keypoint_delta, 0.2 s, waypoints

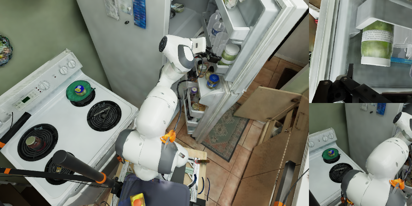R 327 629 677, 85 43 29, -36 10 93, 88. Camera 1138, 0 86 51, 100 0 0

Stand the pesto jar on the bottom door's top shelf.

R498503512505487498517466503
